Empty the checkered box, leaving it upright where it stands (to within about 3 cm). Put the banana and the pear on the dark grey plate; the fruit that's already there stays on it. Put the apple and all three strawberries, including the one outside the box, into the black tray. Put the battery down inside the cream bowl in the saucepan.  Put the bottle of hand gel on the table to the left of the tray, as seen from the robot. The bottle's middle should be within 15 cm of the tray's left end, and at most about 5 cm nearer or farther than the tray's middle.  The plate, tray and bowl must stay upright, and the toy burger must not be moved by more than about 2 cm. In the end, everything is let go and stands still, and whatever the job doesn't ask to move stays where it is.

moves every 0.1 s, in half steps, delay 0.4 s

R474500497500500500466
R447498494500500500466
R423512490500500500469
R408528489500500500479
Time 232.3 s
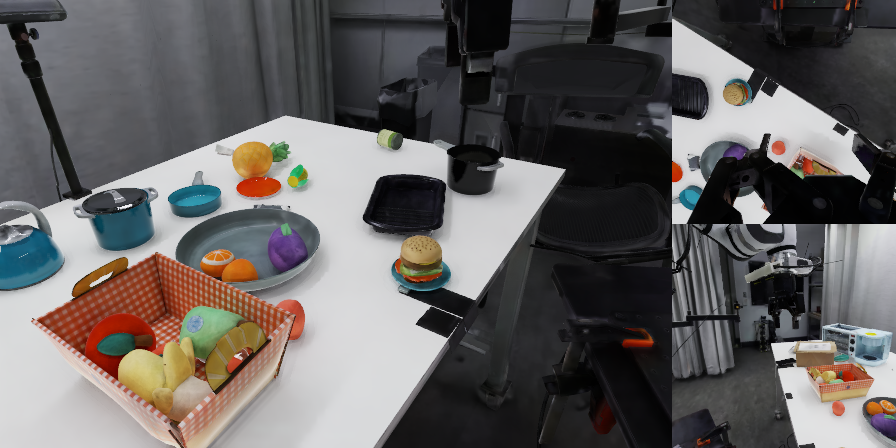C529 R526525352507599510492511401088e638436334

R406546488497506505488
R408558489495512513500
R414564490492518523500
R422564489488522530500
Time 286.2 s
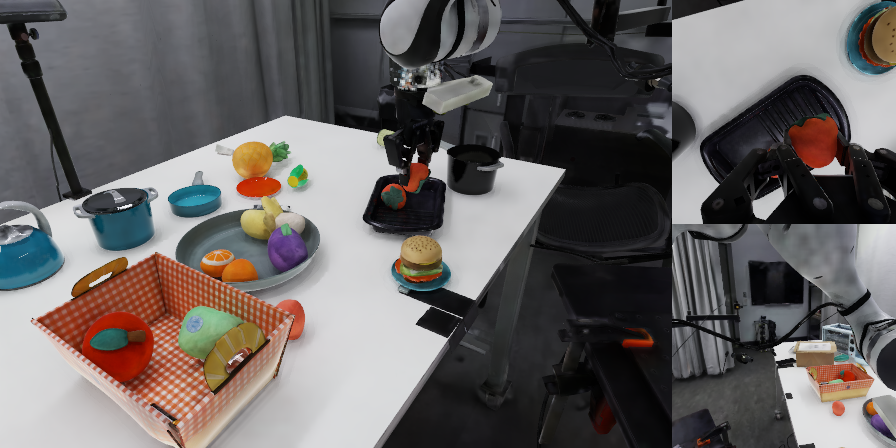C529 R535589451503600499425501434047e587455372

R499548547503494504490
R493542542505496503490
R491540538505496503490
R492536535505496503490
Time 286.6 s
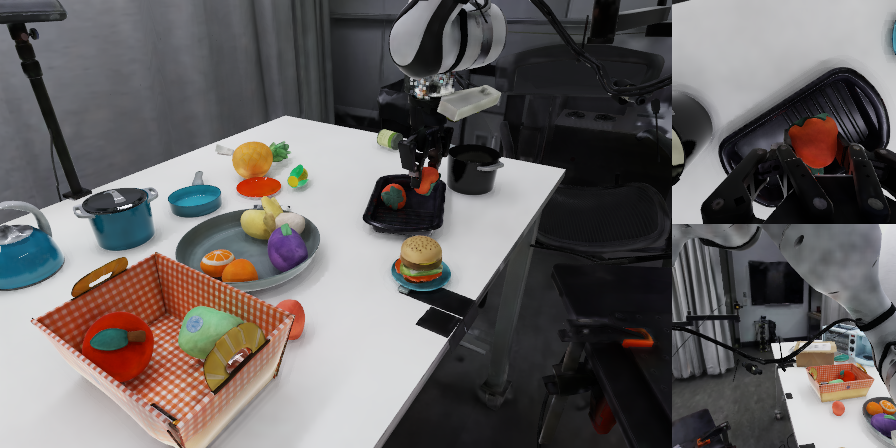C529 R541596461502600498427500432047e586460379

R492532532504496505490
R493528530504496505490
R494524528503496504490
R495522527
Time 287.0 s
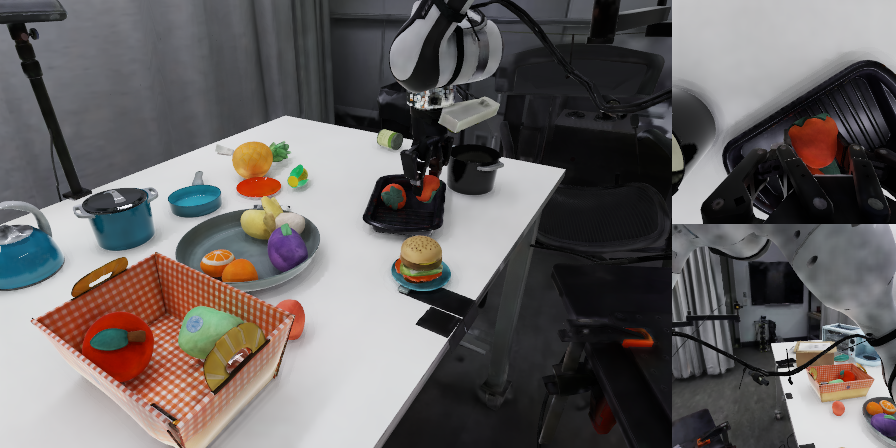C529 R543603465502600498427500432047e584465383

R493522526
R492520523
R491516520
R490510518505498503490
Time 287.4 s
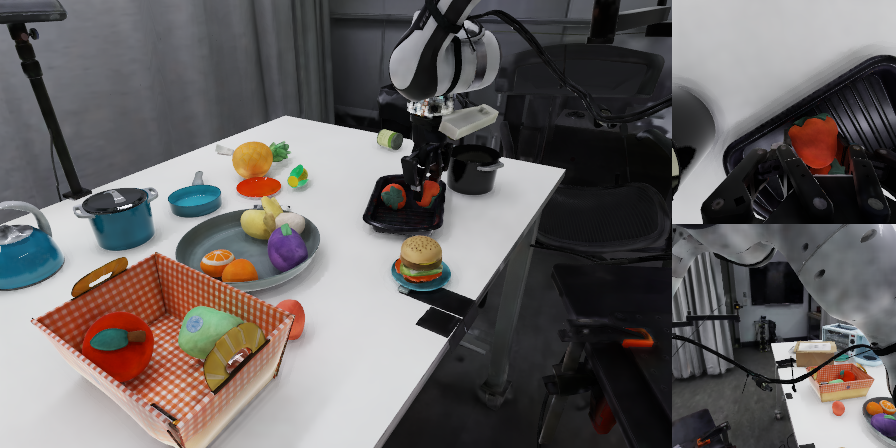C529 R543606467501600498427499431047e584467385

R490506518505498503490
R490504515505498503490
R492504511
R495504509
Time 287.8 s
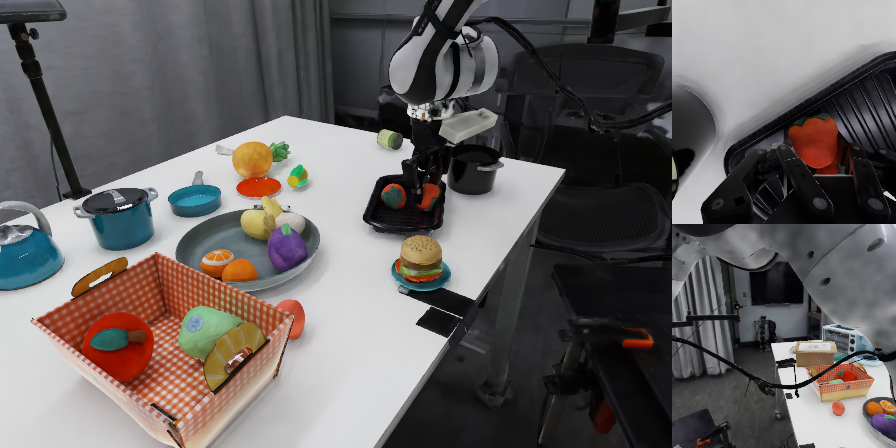C529 R544608468502600497427499431047e583469387

R500504504
hold
hold
hold
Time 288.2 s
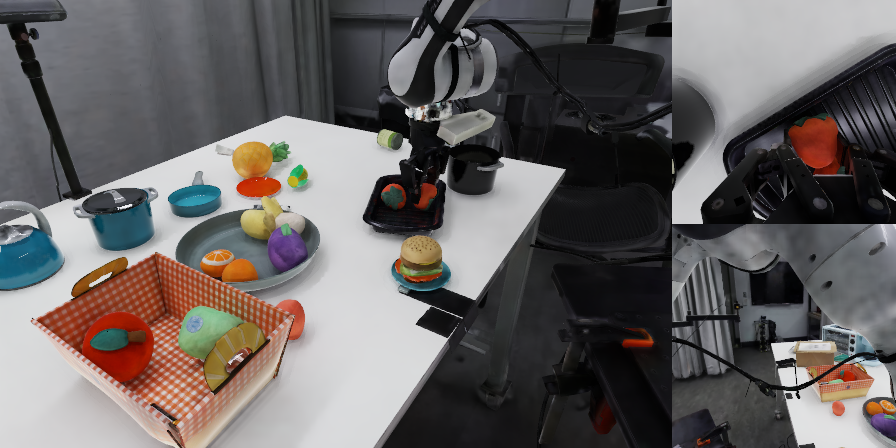C529 R542608469500600499428500431047e583470387

hold
hold
R500498500500500500540
R500498500500500500540
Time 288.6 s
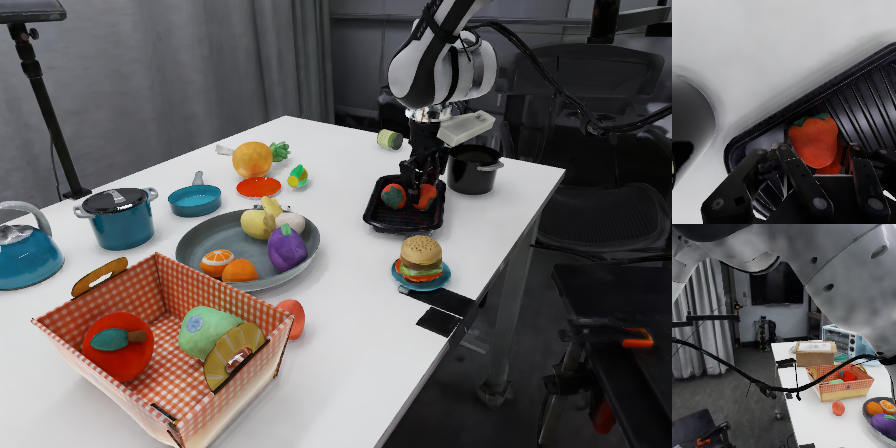C529 R543609470500600500428500431047e583470388

R500498500500500500540
R501498498500500500534
R501498498500500500525
R501498498500500500515
R501498498500500500507
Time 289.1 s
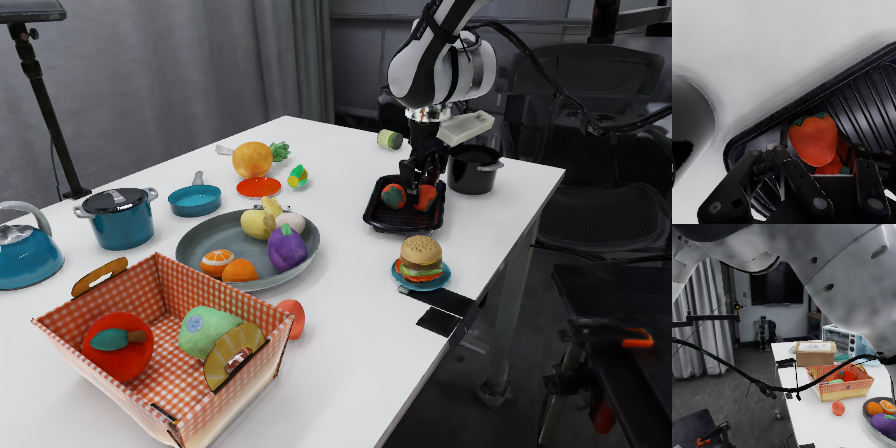C529 R542609470500600500428500431063e583470388

hold
hold
hold
hold
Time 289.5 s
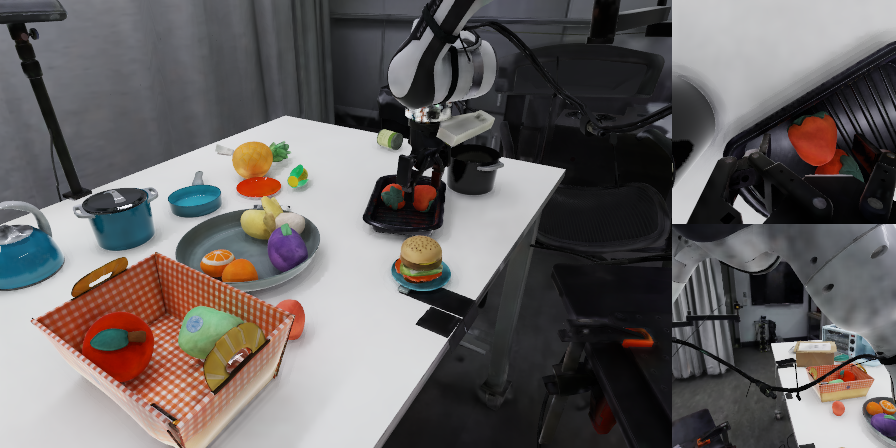C529 R542609470500600500428500431088e583470387

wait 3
R499482490
R495466484
R490438467
R488418450
R480404428501490494500
R475398411505484487500
R472412405507480483500
R470430404510478482500
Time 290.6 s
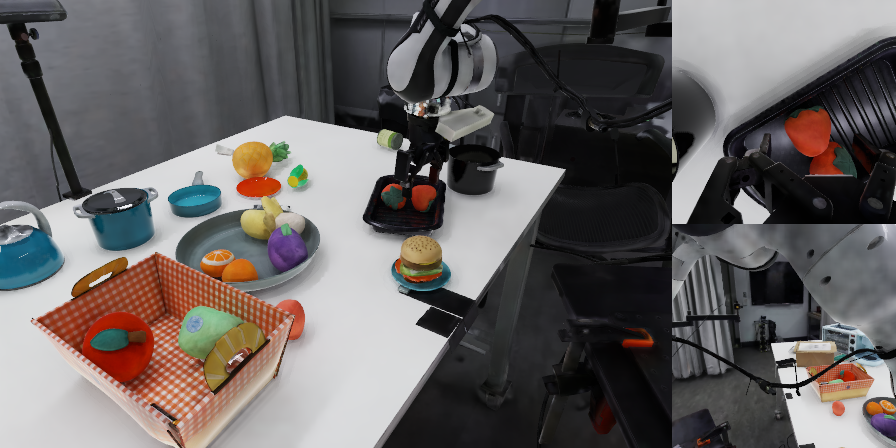C529 R540605470499600501428499430088e584467386

R487458427506486485500
R488474434507486483500
R485482439509486484500
R476484435511484483500
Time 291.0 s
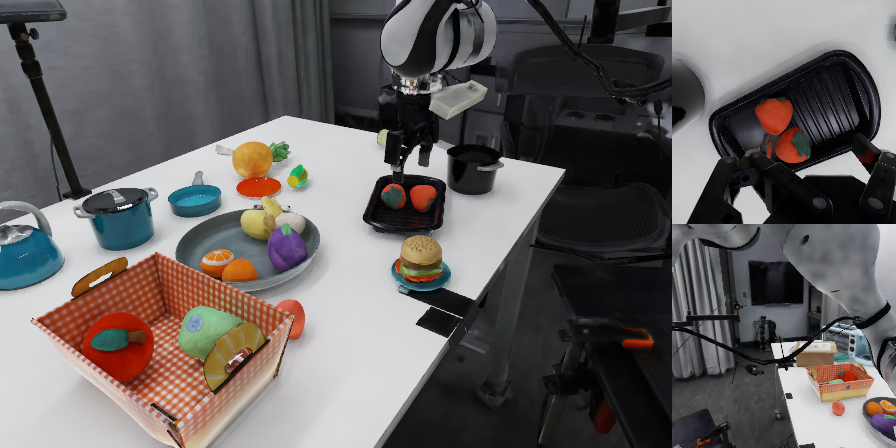C529 R533592460500600504436503424088e585459377

R464484428511482483500
R460484428513480484500
R459484430513480484500
R460486432513480484500
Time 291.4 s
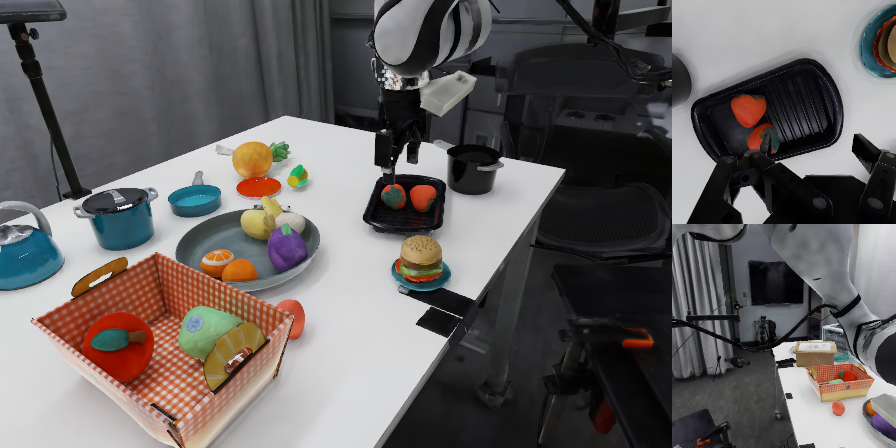C529 R526587448505600508445510417088e585454369

R460486435513482484500
R462484436514482483500
R461484438514482483500
R460482439516482484500
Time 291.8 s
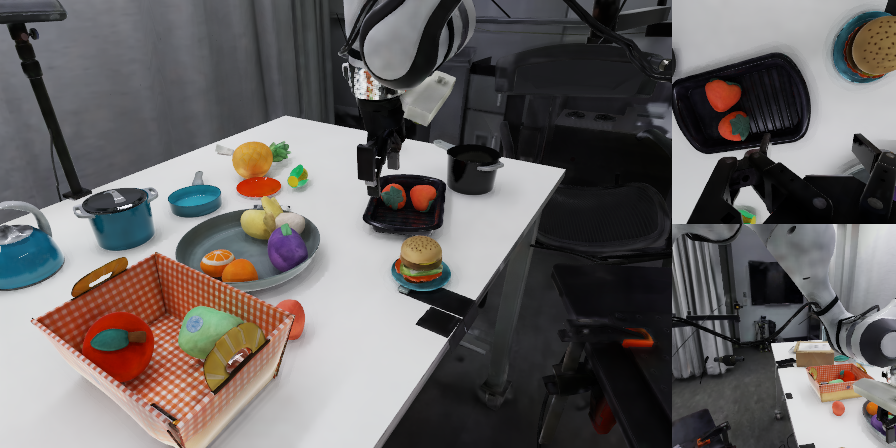C529 R518586438509599514456516412088e583453364

R456482442516482484500
R455480446516480484500
R452480446516480484500
R449482447518482485500
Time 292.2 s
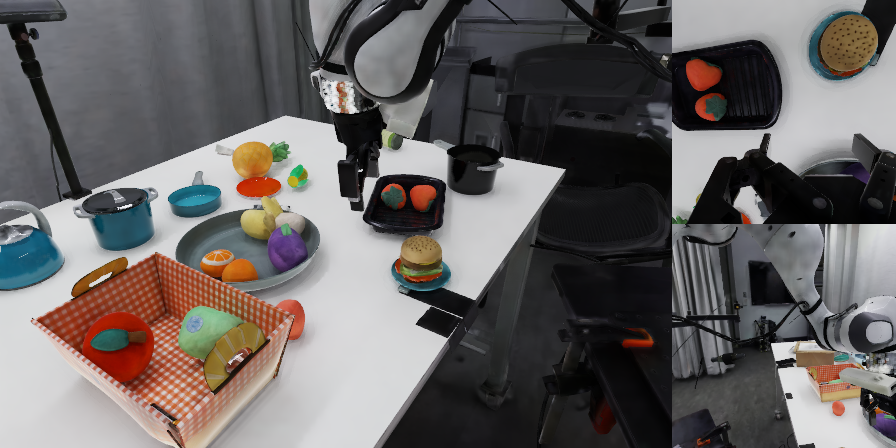C529 R508586425512597521470523408088e580453358

R446484448518482485500
R442488448518482485500
R439492449518480485500
R437494449519480485500
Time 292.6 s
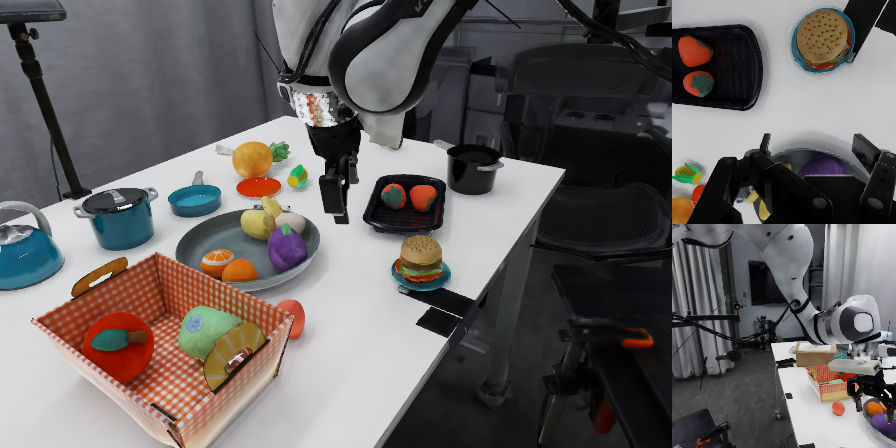C529 R501584415514595526481529406088e578453353

R437496449519482485500
R436496451519482485500
R434496450519482485500
R433494452519482485500
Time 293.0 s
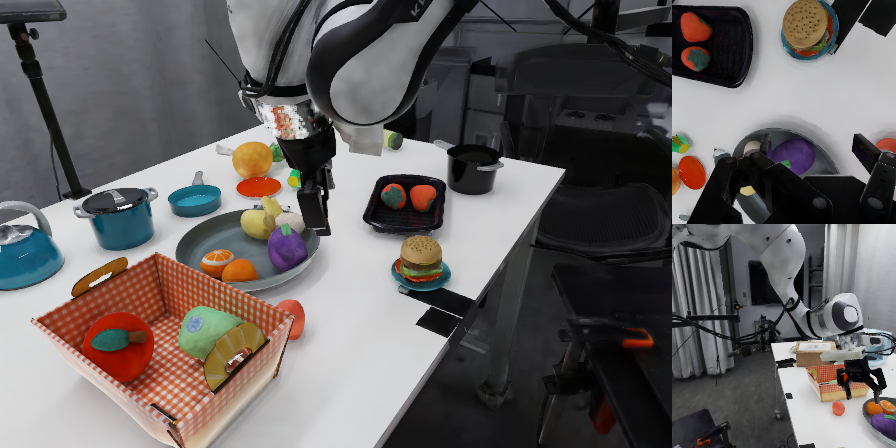C529 R492581403515593534497535406088e575454348

R431494451521480486500
R431494451521480486500
R430494448521480486500
R430494448521480486500
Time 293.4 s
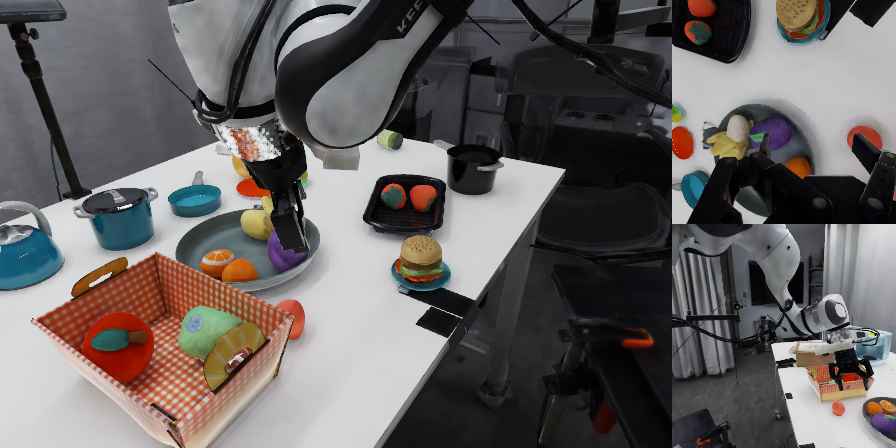C529 R483580392515590541510540409088e571457343

R428494449519478485500
R429496447517482489500
R429498447514488492500
R431504446513494493500
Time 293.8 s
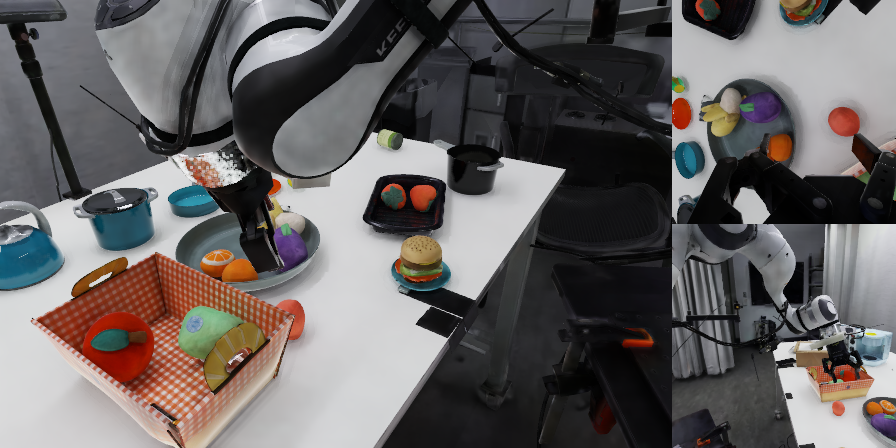C529 R475579383515587547521544412088e568460339

R432510445510498494500
R449512463509500496500
R458520464509502496500
R466526466506504497500
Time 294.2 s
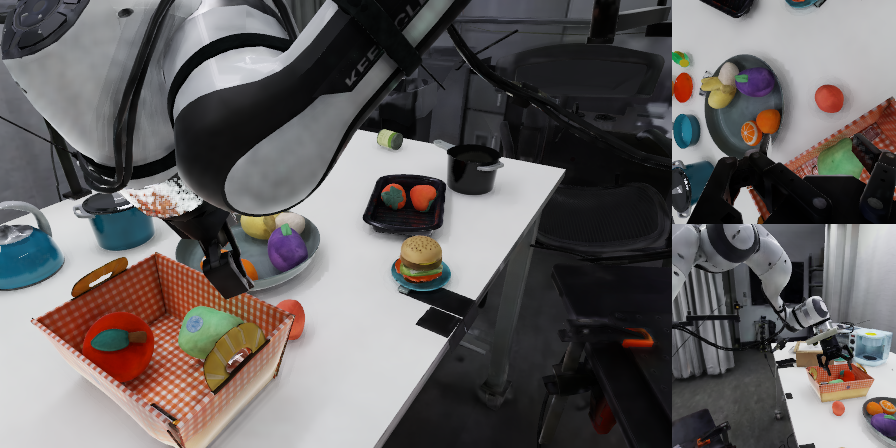C529 R466578372513585552530546417088e563465335

R470526463506504497500
R477520471505506498500
R483522473505506498500
R488522475504508500500
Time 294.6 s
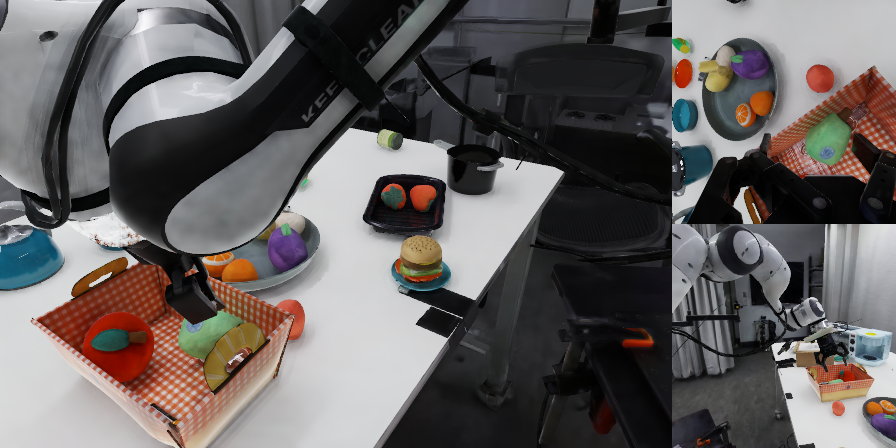C529 R460580365513583554533548418088e559471331

R492522477503508499500
R494522478503508499500
R495520479504508497500
R496520482505508498500
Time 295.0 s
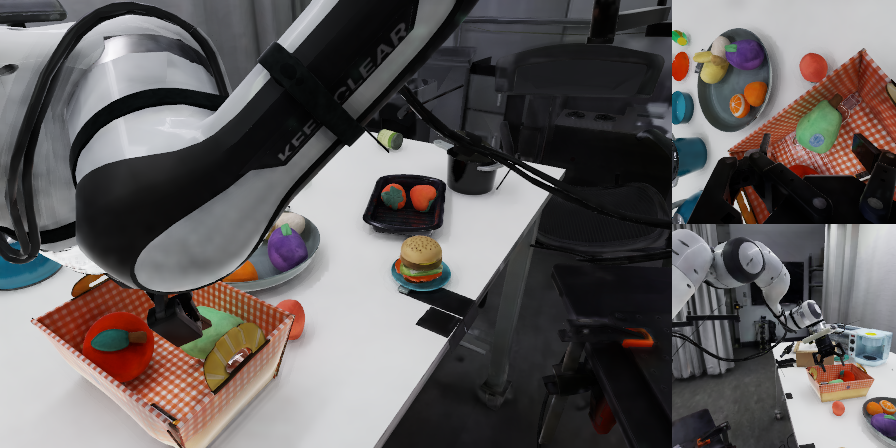C529 R456583360513583555534548419088e556476330

R497520480504508500500
R497518480504508500500
R499514486504508500500
R499510490504508500500
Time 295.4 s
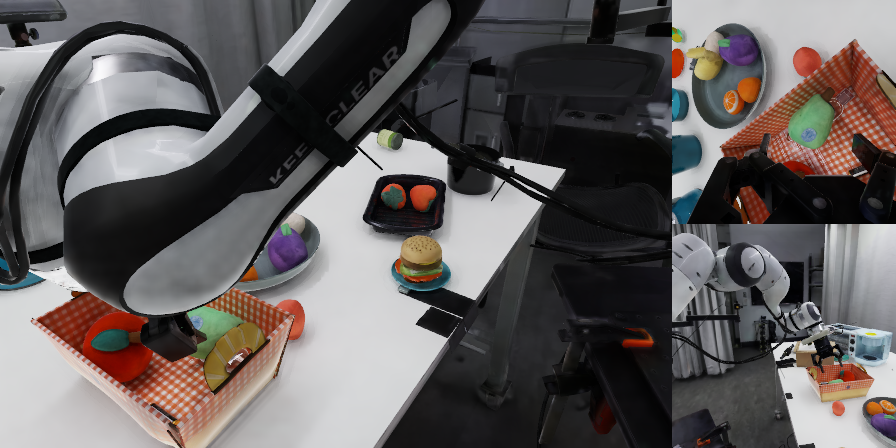C529 R455585358513583554534548419088e555478329

R498508495503508499500
R500506496503508499500
R502506496503508499500
R502506496504508497500
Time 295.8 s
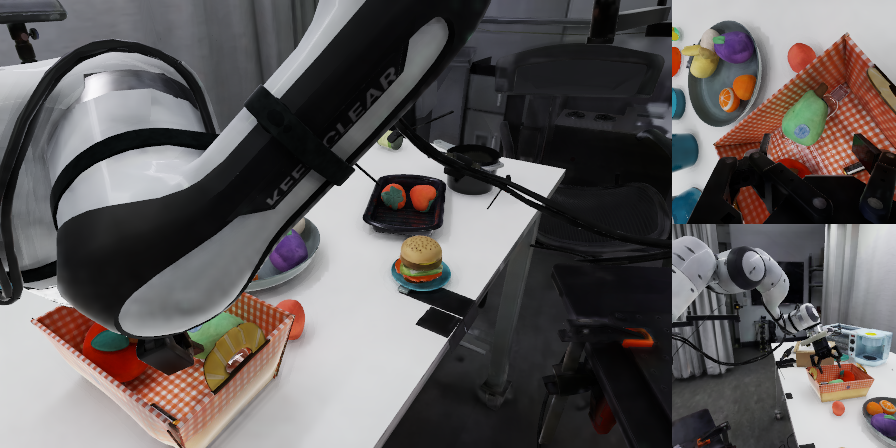C529 R455586356513583555534548419088e554479328

R502506496503506499500
R499504497
hold
hold
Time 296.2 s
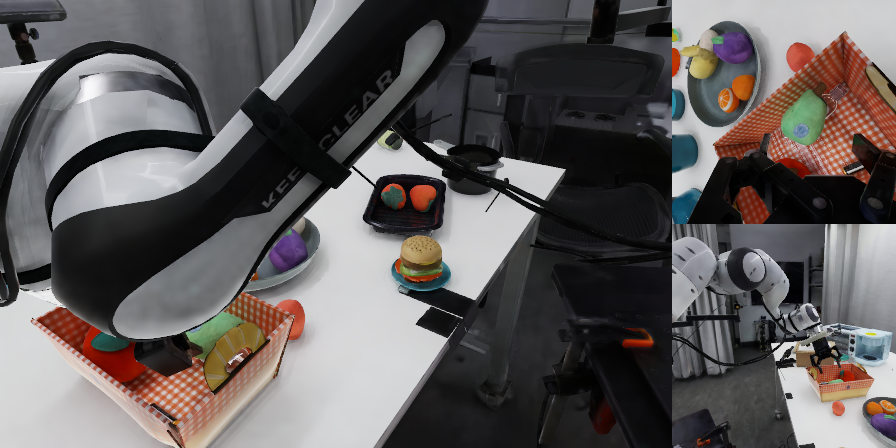C529 R455587356514583554533548419088e554480328

R501496503
R501496503
hold
hold
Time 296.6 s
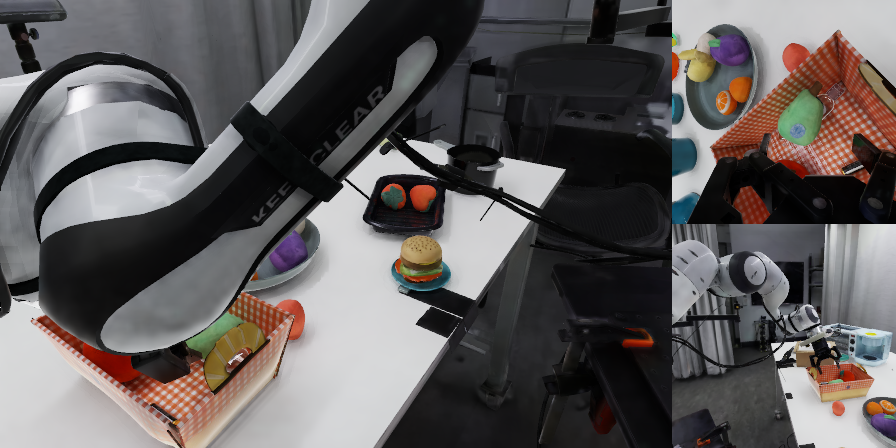C529 R455588355515582555531549418088e553482327

hold
R503514511
R506530522500496500500
R507542529
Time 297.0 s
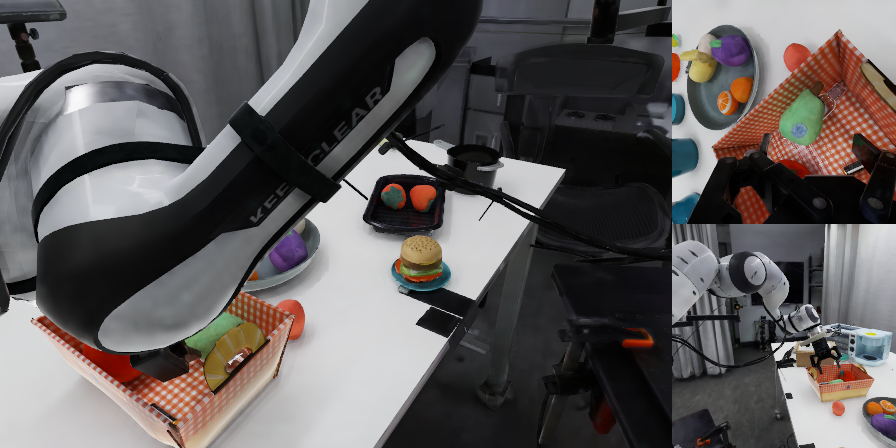C529 R455587355515582555531549419088e553482327

R505552532497494501500
R503550531496494503500
R502546530495492502500
R501538528496492503500
R500534525496492503500
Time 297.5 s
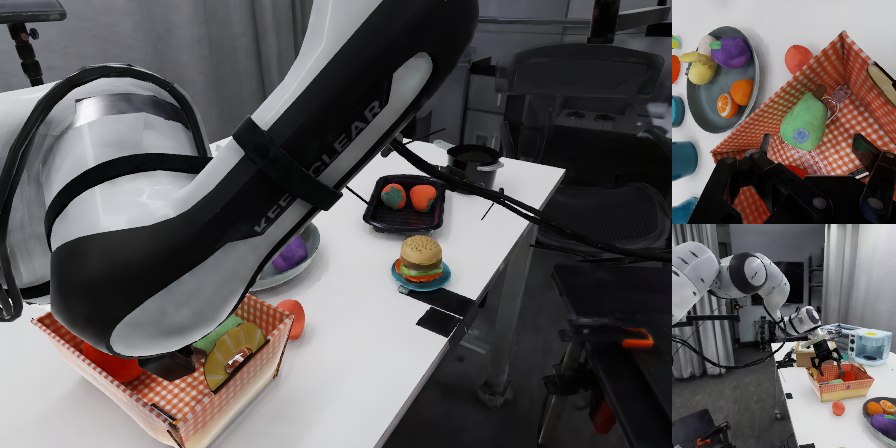C529 R456590358516582556531549419088e553483327

R498524517497492501500
R499522515497490501500
R497520514497490501500
R495518513497490501500
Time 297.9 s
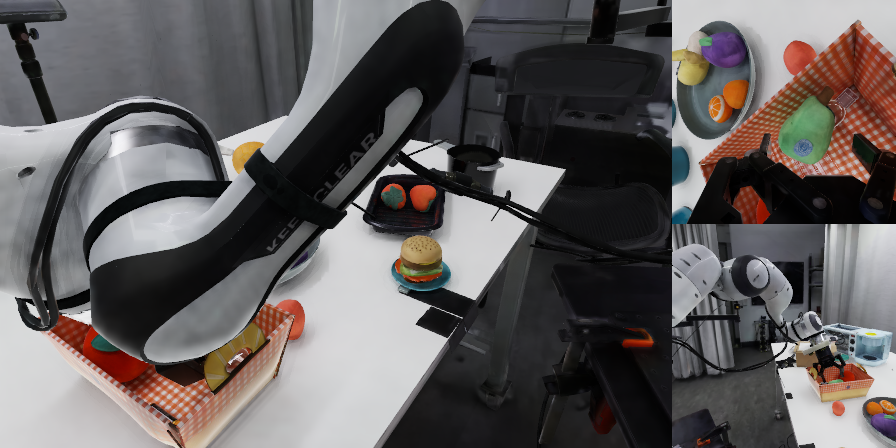C529 R457597362515582555531548418088e552485329

R497518514497490501500
R498520517499490502500
R497516514499490502500
R497518514499490502500
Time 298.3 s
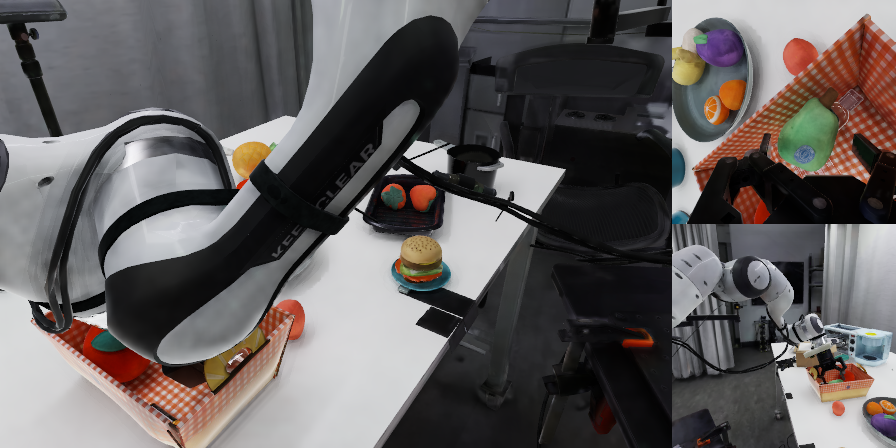C529 R457599363515583554531548418088e551485330

R497516514499490502500
R497514514499490502500
R496510511499490502500
R497508510499490502500
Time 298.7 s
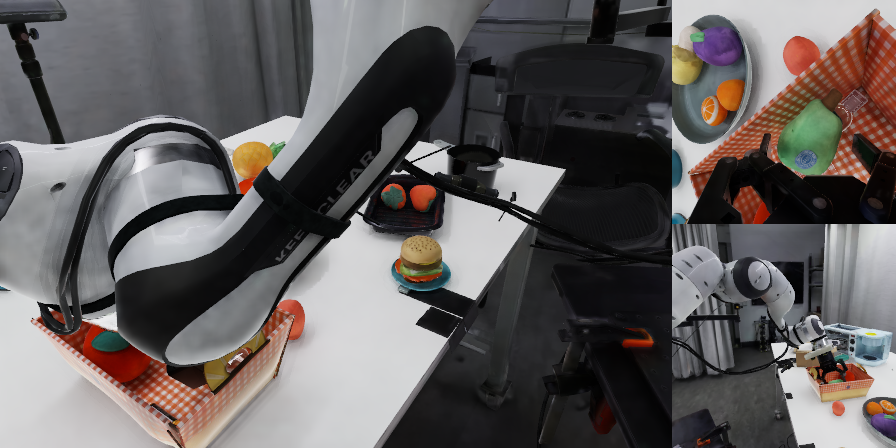C529 R457601364515583554531548418088e551486330

R495506509500490500500
R495504509500490500500
R498504508500492500500
R500502504
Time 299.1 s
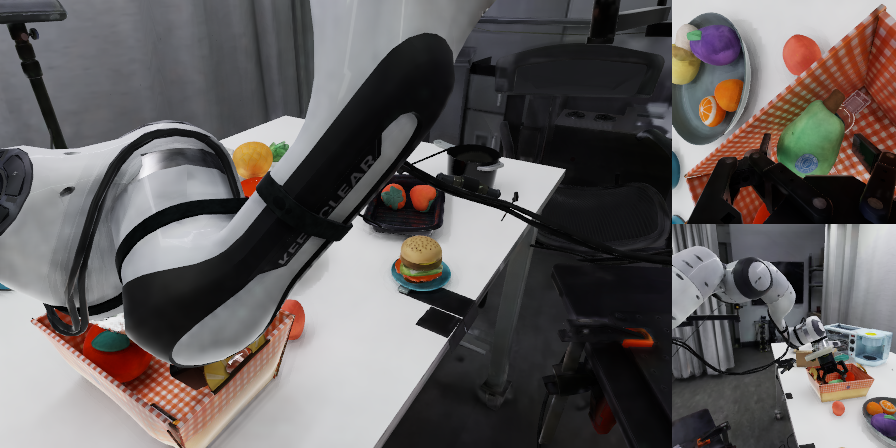C529 R457602365515583554531547418088e551486331

hold
R502498496
R501496494
R502494496
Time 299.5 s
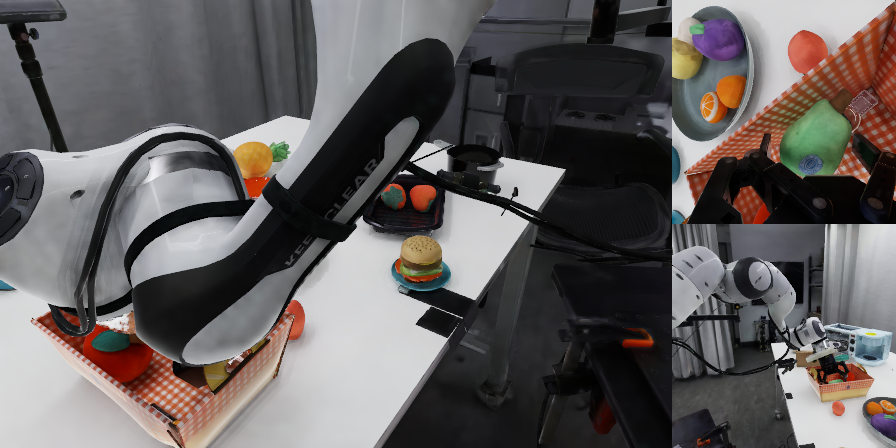C529 R457603366513583554534548419088e551486331

R502494496
R503494499
R504496502
R504498502
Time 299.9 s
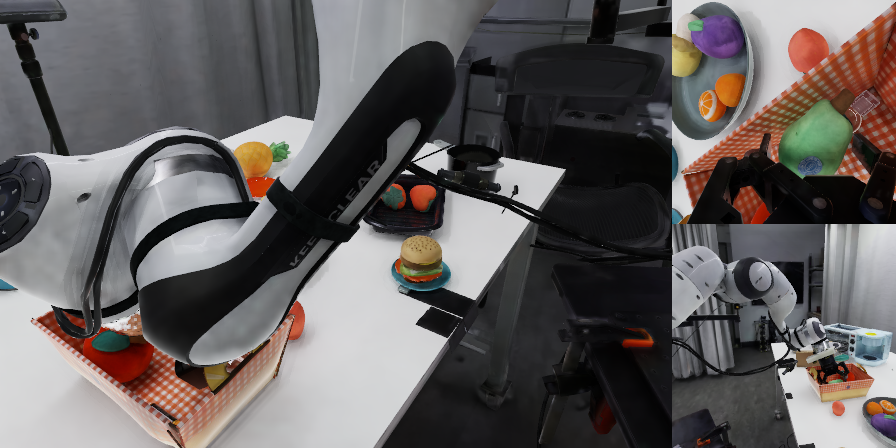C529 R457603366512583554535548419088e551486332

hold
hold
hold
hold
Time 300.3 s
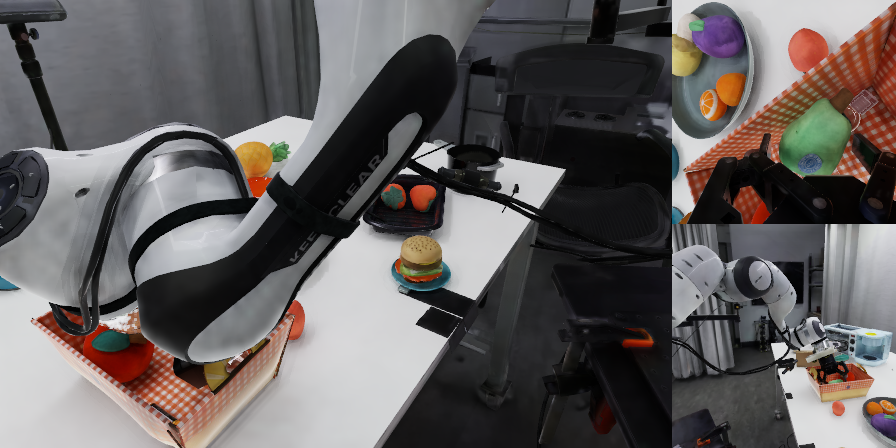C529 R456602366512583554535547419088e551485332

R500500500500502500460
R500500500500502500460
R500500500500502500460
R500500500500502500460
R500500500500502500460
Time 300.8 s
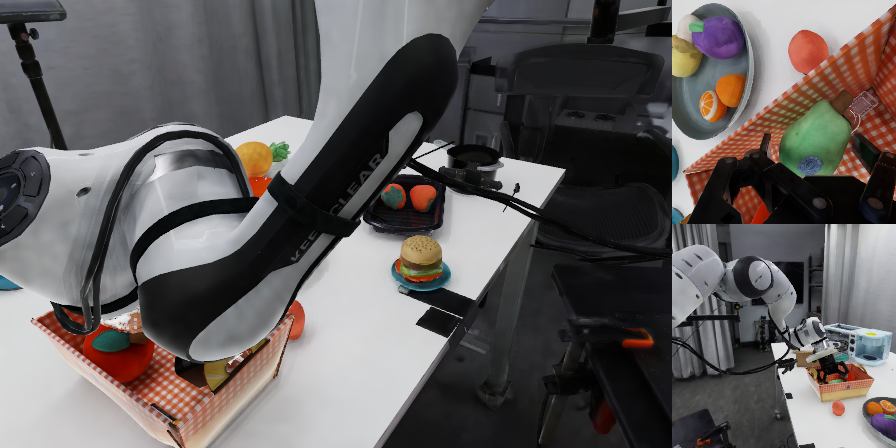C529 R457603366512583554535547419085e551485332

R501502498500502500460
R503502499500502500460
R501502498500502500460
hold
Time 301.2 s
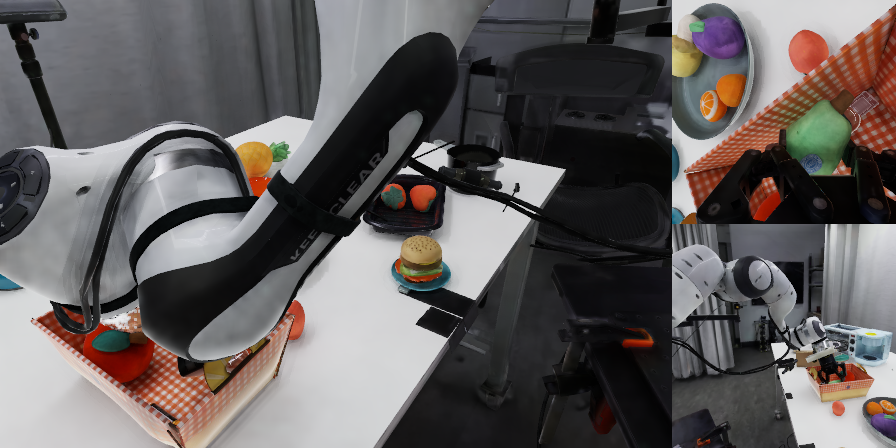C529 R457602366512583554535547419056e551485332

hold
hold
hold
hold
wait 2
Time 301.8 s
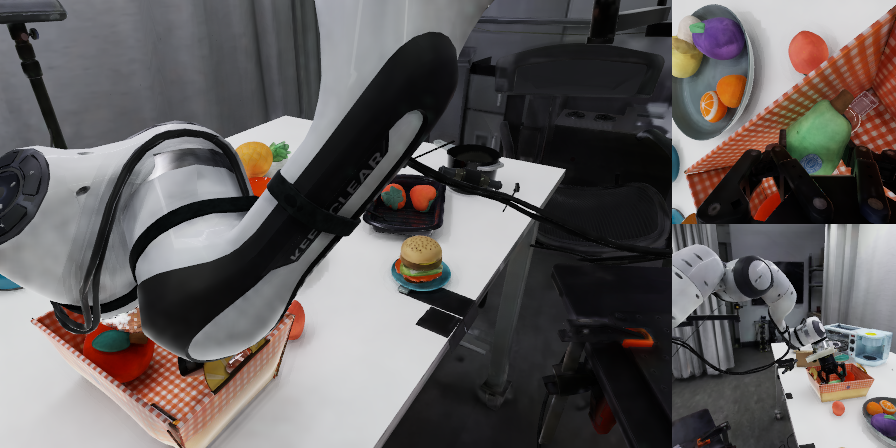C529 R457602366512583554535547419056e551485332

hold
R495480502
R492456502497498501490
R485422507488494500490
R483392511478488502490
R484376533472484501490
R492372553468480501490
R505402571468480501490
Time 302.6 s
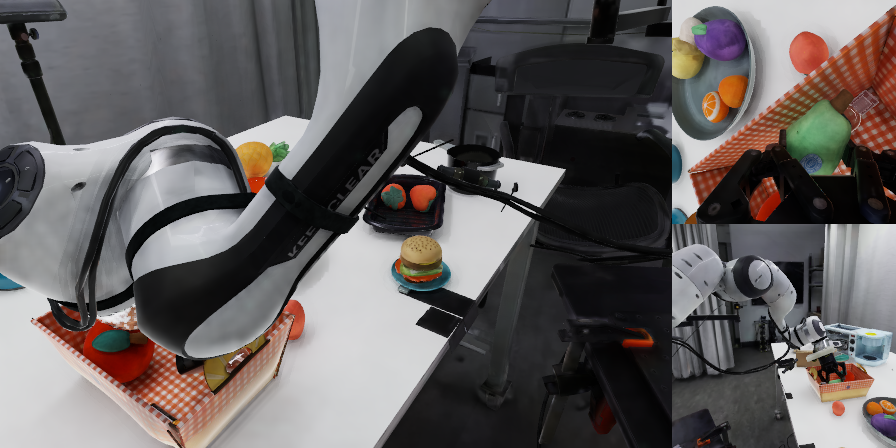C529 R456599366512583554534548419056e552483333

R513434580470480502490
R515470581471482503490
R513494580473482503490
R510508578475482504490
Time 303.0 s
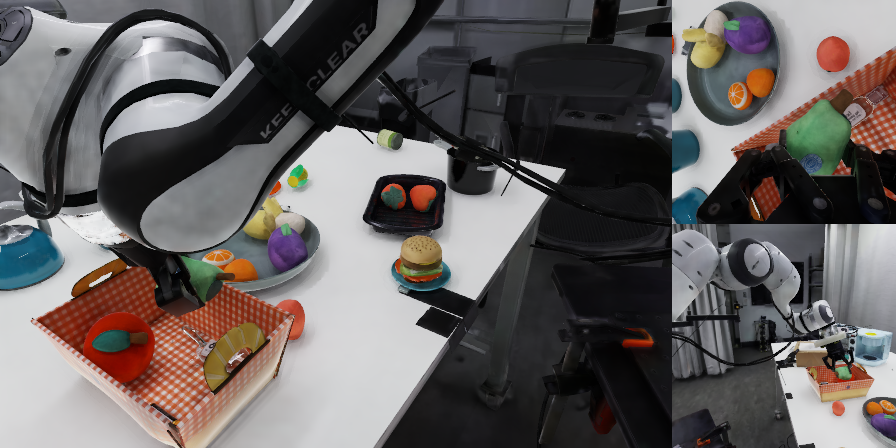C529 R452582373508590543539537416056e556476339

R508510577477480505490
R507508579476480507490
R504508580476480507490
R503508582476482507490
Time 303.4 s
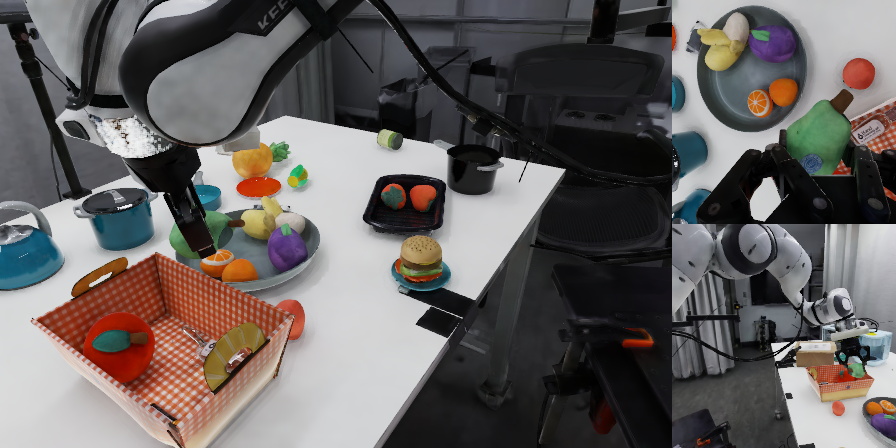C529 R454578387506595531544526414056e560471349

R500508584477482508490
R491508587477482508490
R486512588476482510490
R483520589477482508490
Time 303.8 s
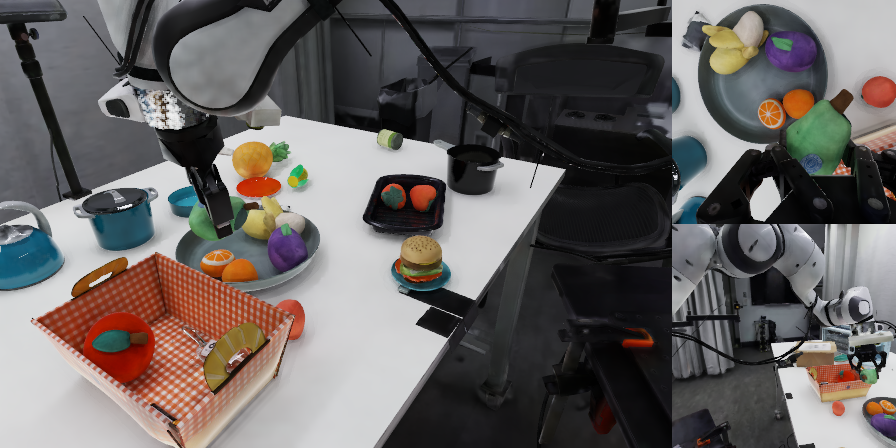C529 R456579398503598522549517414056e562471356

R483528589477482508490
R481542585484486505490
R476552581488490505490
R470568568494492503490
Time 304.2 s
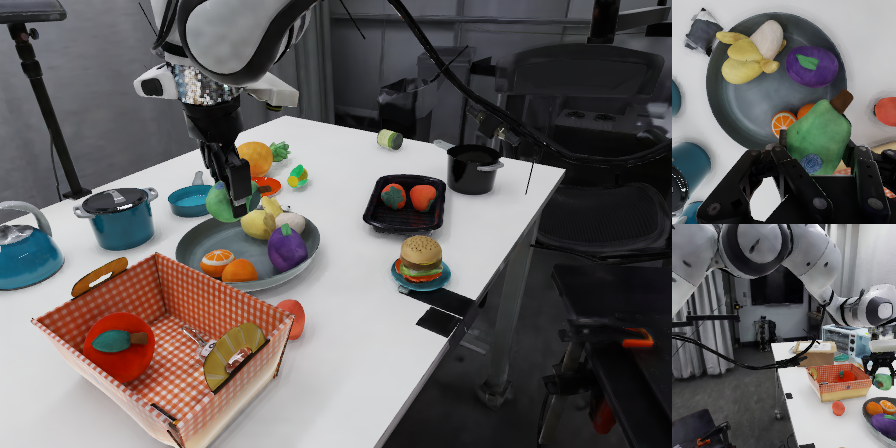C529 R458579411500599511554509416056e564473365

R463580555496494503490
R461584538498494504490
R462580527498494504490
R465568522500494504490
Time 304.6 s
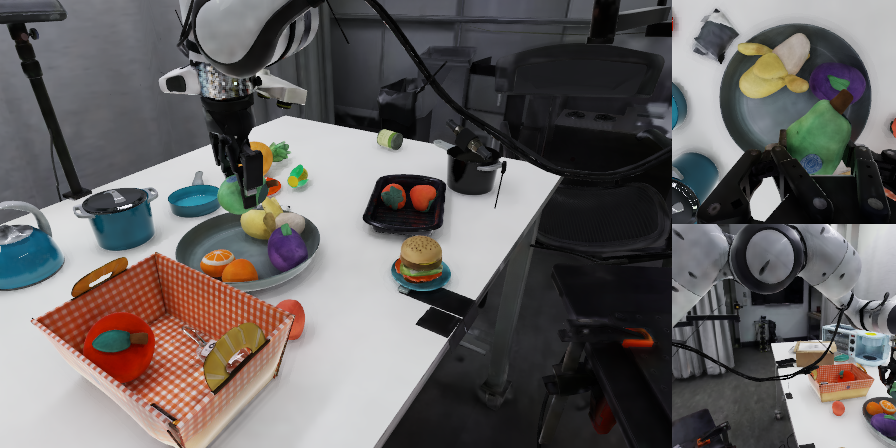C529 R459584423499600503557503418056e563481373

R472544519500496504490
R473534515501496503490
R479530514
R481528510501494503490
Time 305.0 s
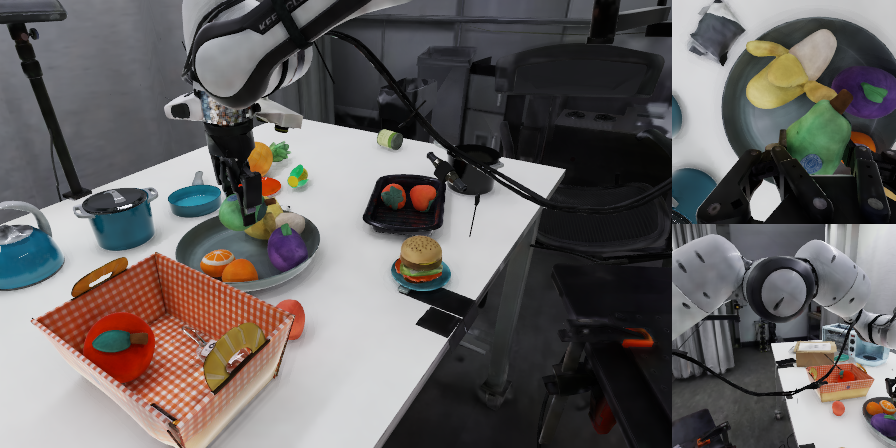C529 R456595428499600501558502418056e560492377

R482530508501494503490
R484528509501494503490
R485526507502494501490
R485526507502494501490
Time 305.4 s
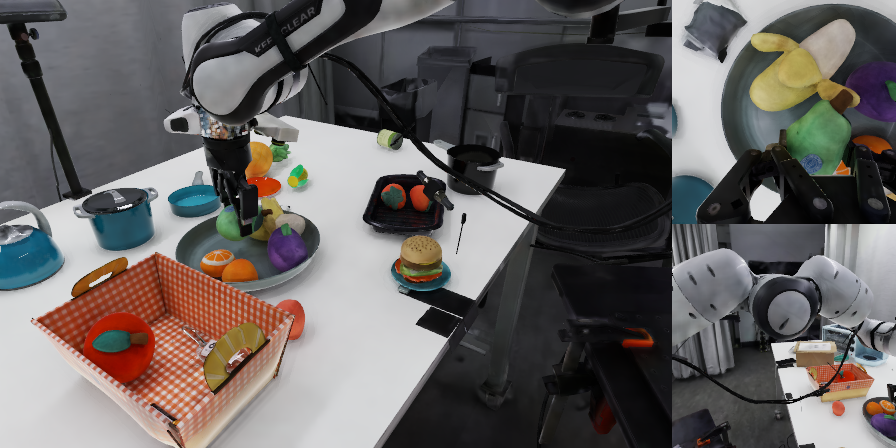C529 R454601429498600501557502418056e558499377

R485524507502494501490
R487518507504494502490
R489514508504494502490
R491508509504494502490
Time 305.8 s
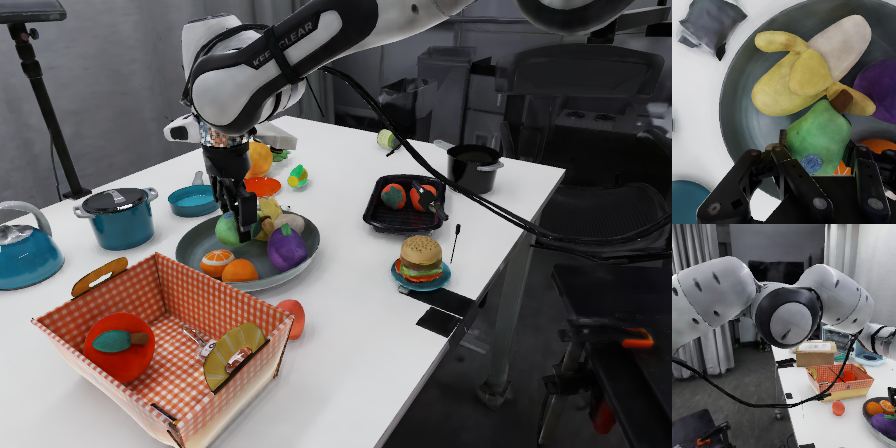C529 R453603430498600501557502418056e557503378

R492506510504494502490
R492506510504494502490
R493506508504494502490
R493506508
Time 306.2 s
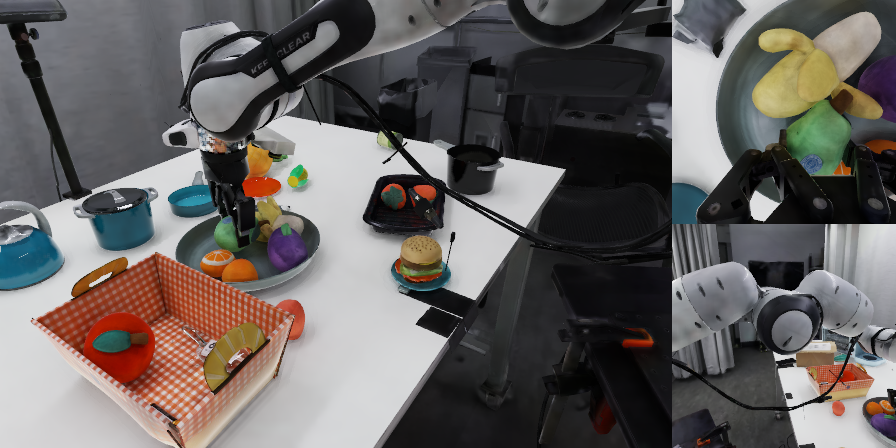C529 R452605429498600500557501418056e557506377

R496506507
R494504506
R495502504
R496502503
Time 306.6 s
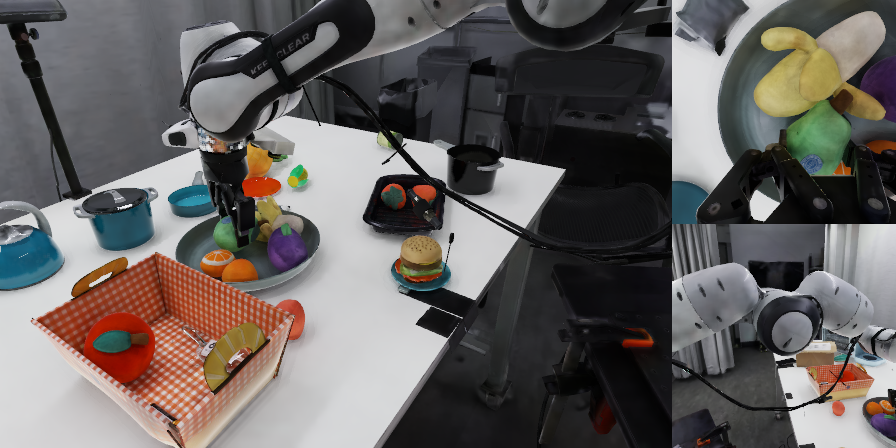C529 R452606430498600501559502419056e556506377

hold
hold
hold
hold
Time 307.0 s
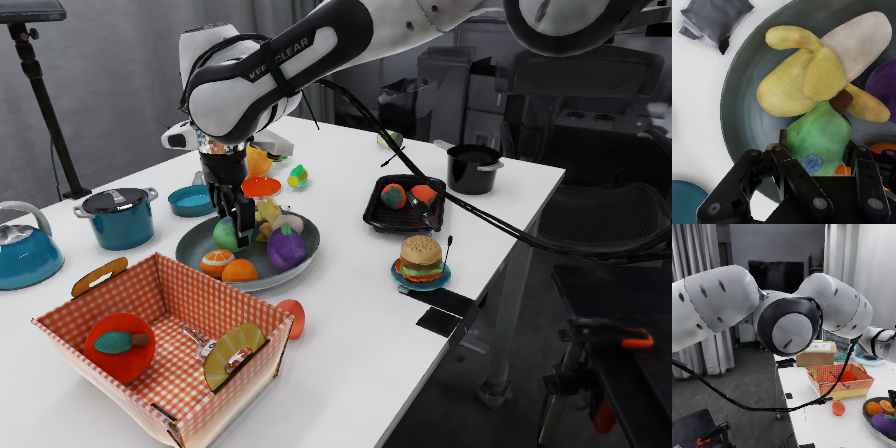C529 R451606430498600502560503420056e556507377

hold
R503500499498500499532
R503500499498500499532
R503500499498500499532
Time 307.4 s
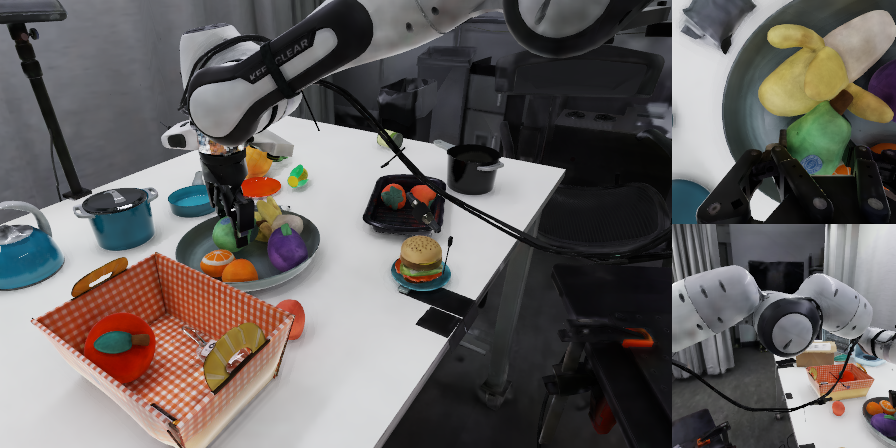C529 R451606431497600502560504420056e556507377

R503498499498500499525
R503498499500500500515
R502498501500500500506
hold
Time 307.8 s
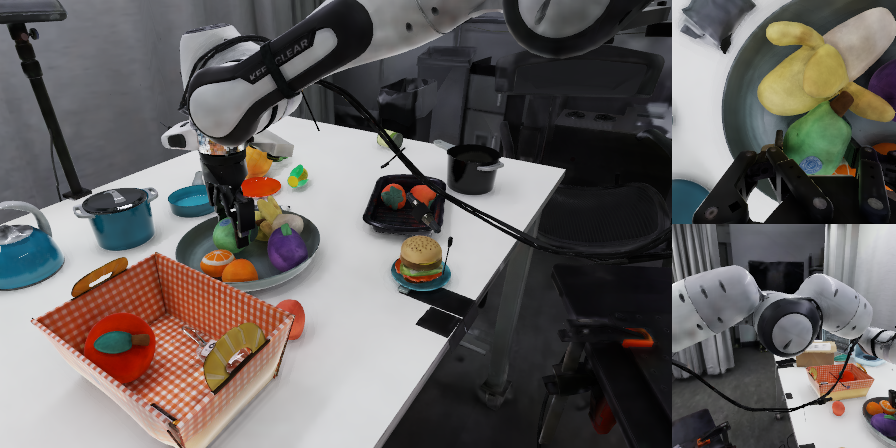C529 R451606430497600502560503420068e556507377

hold
hold
hold
hold
